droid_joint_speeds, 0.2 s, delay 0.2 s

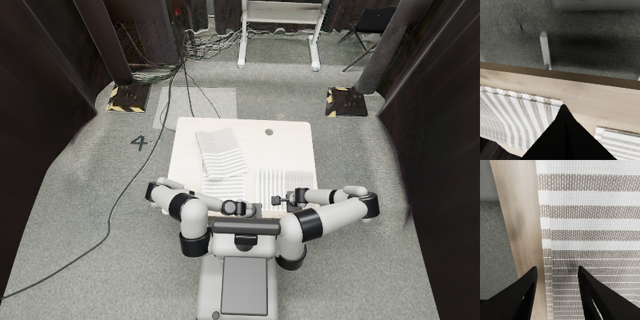R joints -73 62 -112 -113 14 35 -24, 253 -244 24, 1 -1 -100, 100 2 1, 45. L joints -46 38 -101 -125 -76 10 -60, 219 -59 34, 24 -25 -94, 6 97 -25, 0. Camera -177 27 1299, 47 0 -88, 3 -100 2

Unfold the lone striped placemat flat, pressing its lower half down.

[0.02, -0.01, 0.01, 0.02, 0.00, 0.00, 0.01, 0.49, 0.00, 0.00, 0.00, 0.00, 0.00, 0.00, 0.00, 1.00]
